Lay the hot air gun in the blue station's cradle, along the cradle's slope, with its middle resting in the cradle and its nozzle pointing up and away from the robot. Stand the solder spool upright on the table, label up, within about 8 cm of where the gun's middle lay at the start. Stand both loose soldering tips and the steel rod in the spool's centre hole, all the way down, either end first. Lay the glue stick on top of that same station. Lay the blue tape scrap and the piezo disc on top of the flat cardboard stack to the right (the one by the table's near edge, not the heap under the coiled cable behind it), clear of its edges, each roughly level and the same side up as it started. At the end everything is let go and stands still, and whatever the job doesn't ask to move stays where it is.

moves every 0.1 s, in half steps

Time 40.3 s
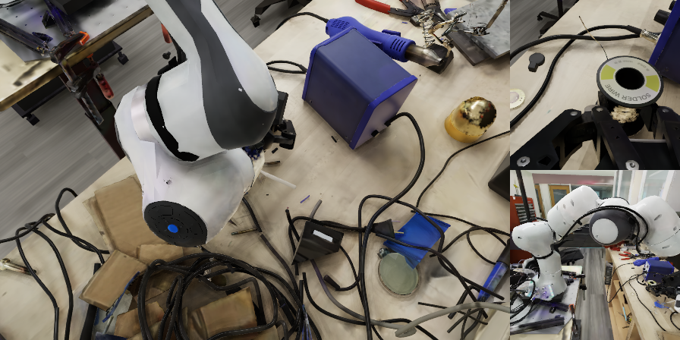C563 R507632346531553579594495467036e428526372

R496514507508506512490
R496516507508504512490
R494514506508504512490
R496512504507504510490
R496508504507504510490
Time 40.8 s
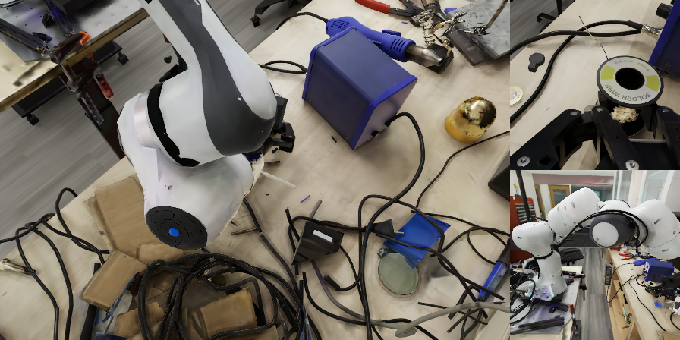C563 R507634346531552579594495466036e428528372

R494504506507504510490
R494502506507504510490
R496502507507504510490
R494502506505504509490
R496502504504502507490
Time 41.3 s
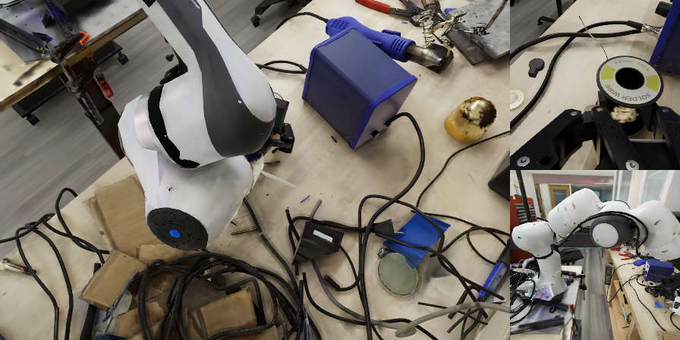C563 R506634347531552580594498465036e428529372

R497502503
hold
hold
hold
hold
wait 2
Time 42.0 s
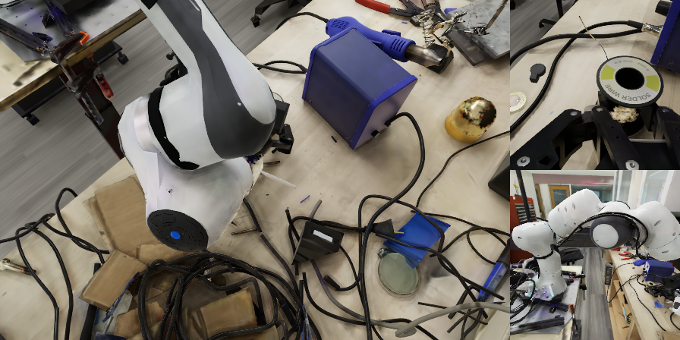C563 R506634347531551580593501464036e428529372

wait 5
R499502499
R499504499
R500506500
R500508500
R500508500
R500508500
R500506500
R500506500
R500506500
R500506500
R500504500
R500504500
R500504500
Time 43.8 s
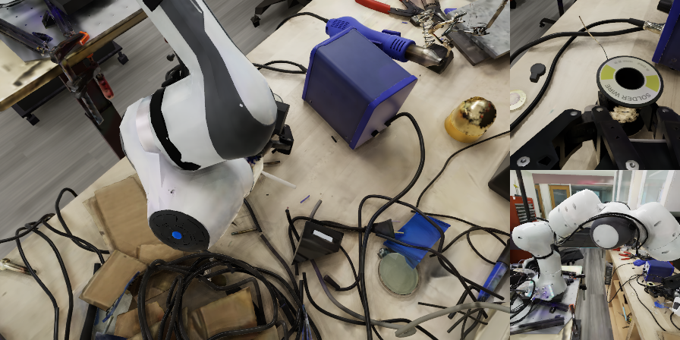C563 R506635347530551580593501464036e428530372

hold
hold
hold
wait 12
R501504499500500500529
R501504499500500500529
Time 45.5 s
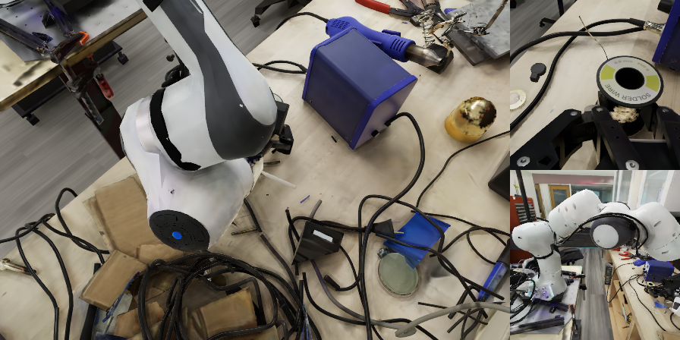C563 R506635347530551580593501464039e428530372

R501504499500500500529
R501500499500500500523
R501494499497500500514
R502490496497500500505
R501490499
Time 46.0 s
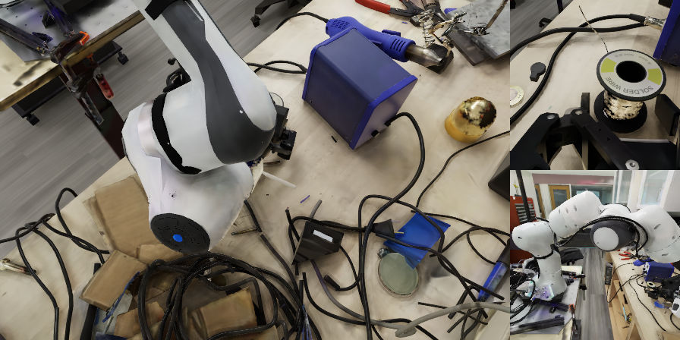C563 R506637347531551580593501464066e428531371

R500490500
R499492501
R497492503
R497494503
R496496504
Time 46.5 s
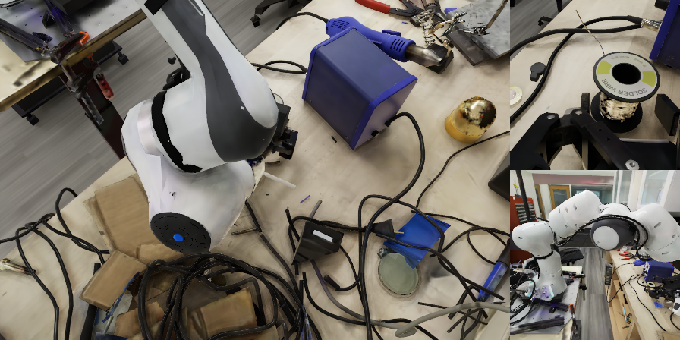C563 R507636346531552580593500464066e428531371

R496498507
R489488491
R484476474
R477456450500498500500
R472440430497494500500
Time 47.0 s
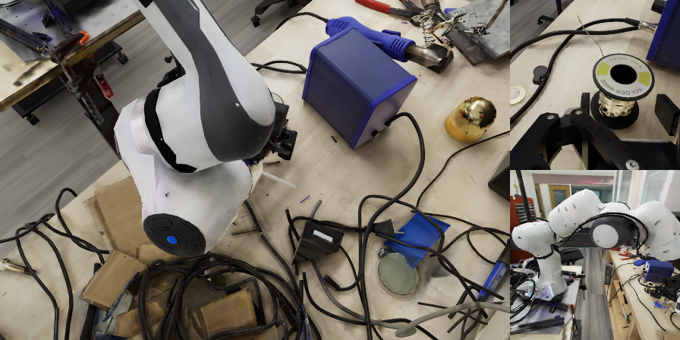C563 R506632343531552579593499464066e428529372

R475446436489480497500
R481460449479470495500
R492476466469464494500
R498486477462464495500
R499488482459462495500
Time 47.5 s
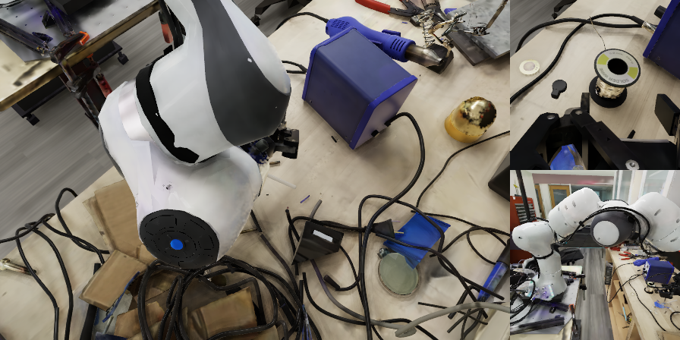C563 R504625335523561576597491478066e429528372

R498488480456464495500
R492488483458462493500
R488488484458462493500
R485488481462458492500
R485488481466454491500
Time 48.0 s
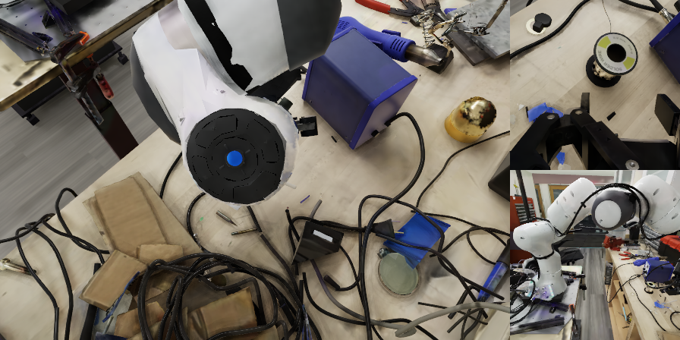C563 R506622331510580559598482507066e433517378

R486490480469452491464
R488494476469452491464
R491498473471452489467
R492500472472450491476
R494502470472450494486
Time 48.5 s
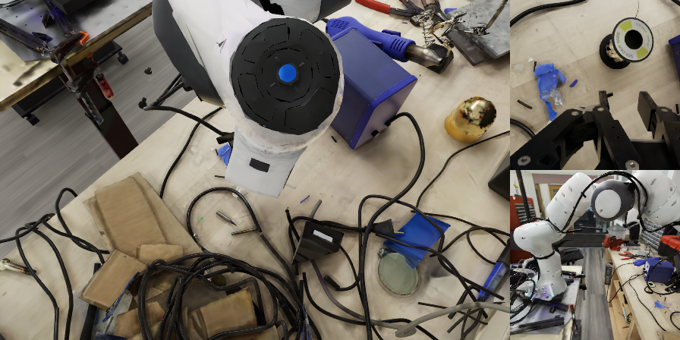C563 R507620327502589546591479535035e434512382

R497504467472450494495
R499506467472450494500
R499508467472450494500
R496512470469452494500
R495514472468454492500
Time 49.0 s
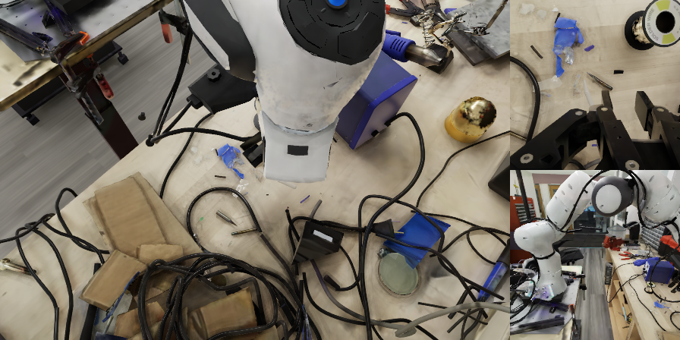C563 R509621321497596526573485566029e436509385

R494520473468454492500
R492522474466454491500
R489530477472462494500
R488534484477470497500
R488534487484478498500
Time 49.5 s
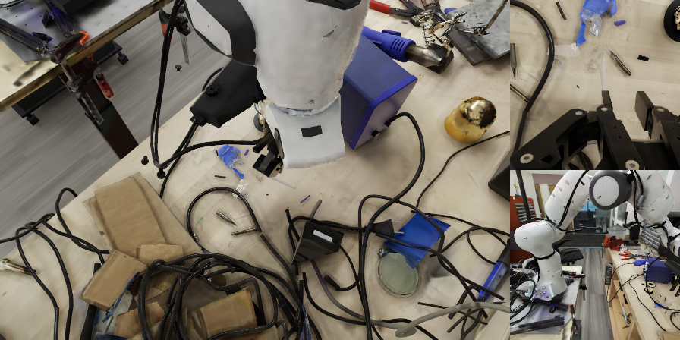C563 R510625317499600509557493582029e436505387

R490530490489484500500
R492526488490486501500
R495522489492488500500
R496522487492488500500
R496524487492488500500
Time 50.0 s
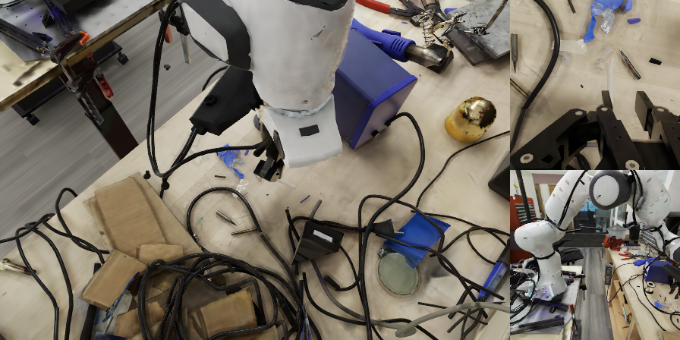C563 R510629316500600504550497586029e436505387

R496524487492490500500
R497520489494492500500
R497516491496494501500
R497512491
R499510490
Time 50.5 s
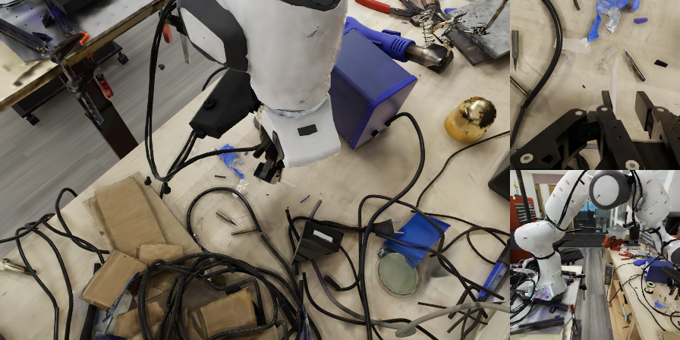C563 R510631316501600501548499588029e436505387

R499510490
R499510490
R499510490
R502510493
R503508494
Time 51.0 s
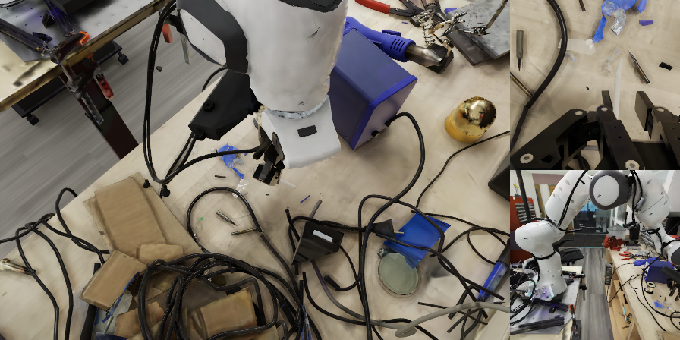C563 R509632315500600500546500589029e436505387

R504506496
R504502496
R504500496
R504498496
R503498497
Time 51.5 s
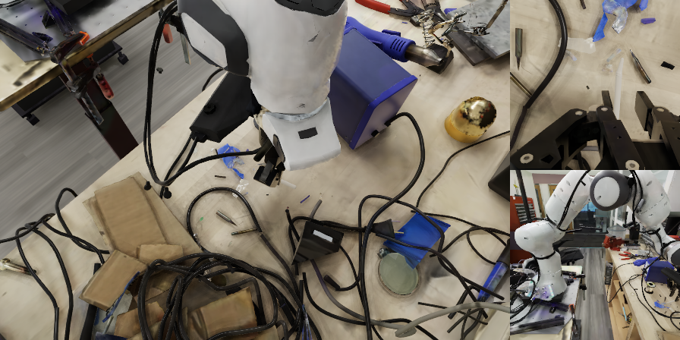C563 R509632315500600500546500589029e436506387

hold
hold
hold
hold
R499512501501500501490
R499520501501500501490
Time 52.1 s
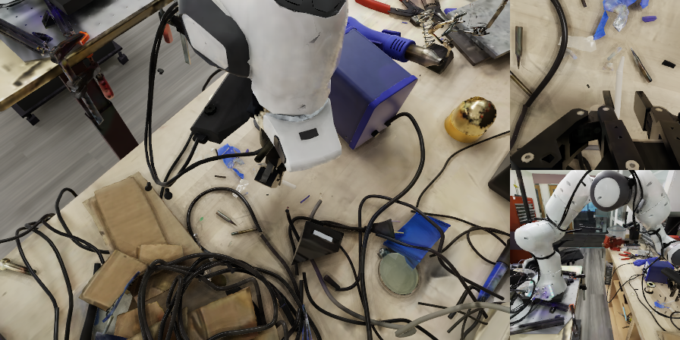C563 R510633314500600500546500589027e437506387

R500526500501500501492
R499528499
R500526497
R502520496
R503514494
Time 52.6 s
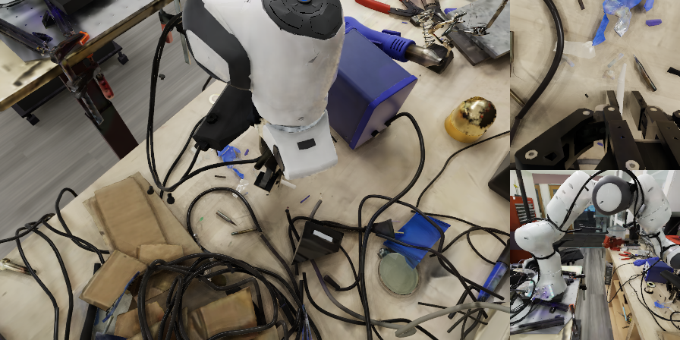C563 R509637315499600501546500589019e437509386

R504508496
R504506496
R503506497
R502506496
R502506496
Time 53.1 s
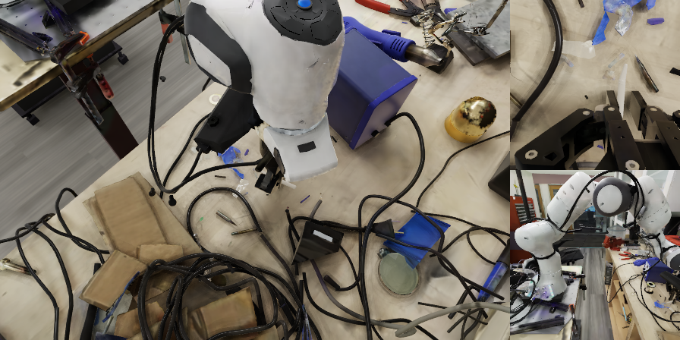C563 R509639315499600501546500589019e438510385

R502506496
R502508496
R502508496
R502508496
R502508496
R502508496
R501508499
R501508499
R500508500
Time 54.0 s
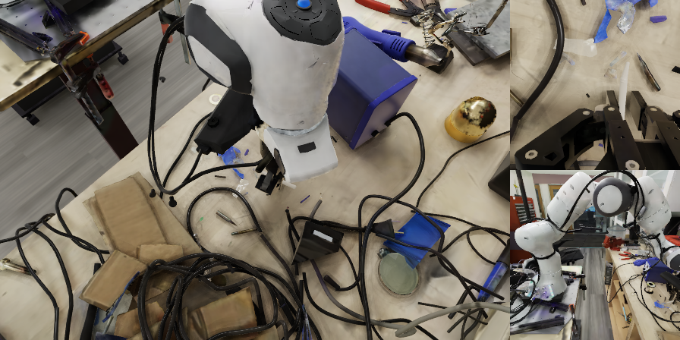C563 R510639314499600500546500589019e438510385

R500508500
R499506501
R499506501500500500480
R499504501500500500480
R499504501500500500483
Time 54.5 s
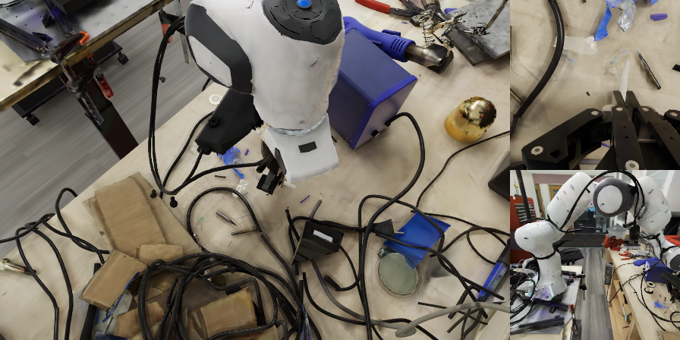C563 R510639314499600500546500589007e438510385

R497502503500502500493
R496478504500502500493
R496458504500502500493
R496422504
R496386504
R497356511
R498342524
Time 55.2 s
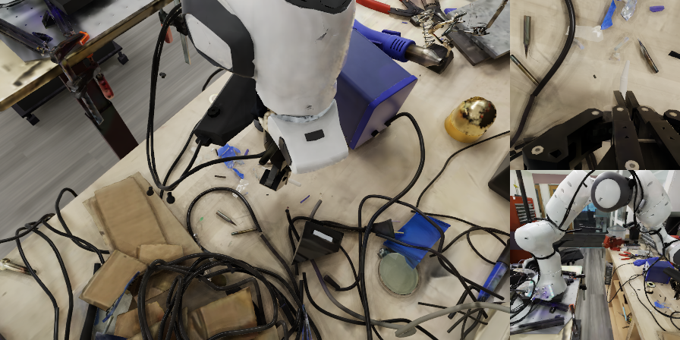C563 R511629312500600497546503589006e437506388

R509342547507502502493
R520350567508502500493
R536368593508504500493
R547384613508506500493
R548406620507508502493
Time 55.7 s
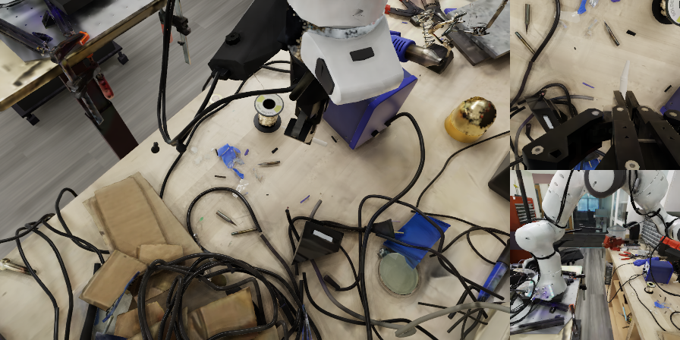C563 R520607319500600497545502589006e436496395

R544422618507508502493
R533434610507508502493
R532442603507508502493
R530444598507508502493
R532446597508508503493
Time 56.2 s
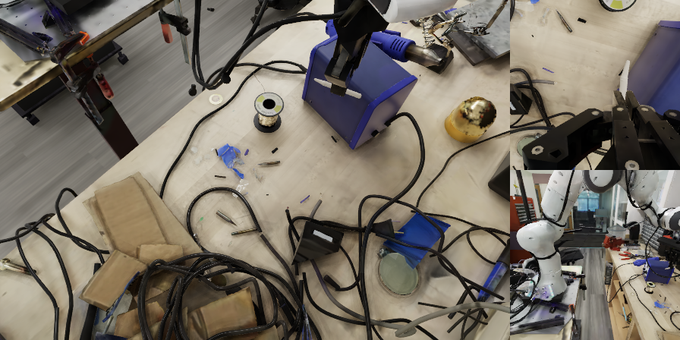C563 R531600334501600497547502588006e439493402

R540454594508506503493
R545460587507506502493
R548466576507506502493
R537472559507506502493
R526488544507504502493
